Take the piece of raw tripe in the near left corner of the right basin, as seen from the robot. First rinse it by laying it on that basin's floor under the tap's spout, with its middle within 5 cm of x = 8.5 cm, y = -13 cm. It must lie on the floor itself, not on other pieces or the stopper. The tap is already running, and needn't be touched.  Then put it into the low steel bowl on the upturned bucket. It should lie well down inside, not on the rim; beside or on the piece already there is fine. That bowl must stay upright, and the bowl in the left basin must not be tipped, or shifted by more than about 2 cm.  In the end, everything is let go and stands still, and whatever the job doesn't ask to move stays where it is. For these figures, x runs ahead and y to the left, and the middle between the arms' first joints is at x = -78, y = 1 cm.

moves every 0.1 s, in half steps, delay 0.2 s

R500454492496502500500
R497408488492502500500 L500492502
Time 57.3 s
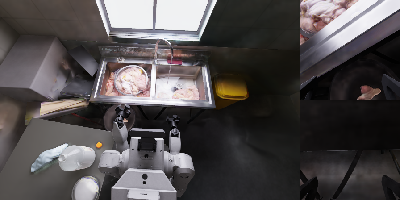C566 R561821348502538593600503496089e548809190 L442786355507561579581543460089e455817226

R495372490494500500500 L500492502
R496372496496498500500 L500494500
R496374508496494498500e540526564 L500494500
R495378514494490494500e697510581 L500494500
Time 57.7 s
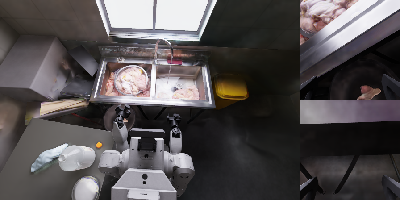C566 R560802345502545590600504496089e551810194 L442786355507561579581543460089e455817226

R497418516500492494500 L502496500
R493414526493484488500e810458605 L502496500
R484396537487474487500e866418660 L500498502
R482378569483462481489e904372730
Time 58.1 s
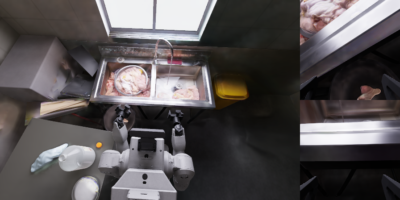C566 R560788347500545589600505498089e565812203 L442786355507561579581543460089e455817226

R478358601479452475489e925320792
R483376589479456475495e894310770
R486388605472454470500e879282787
R491398619468452466500e859252798
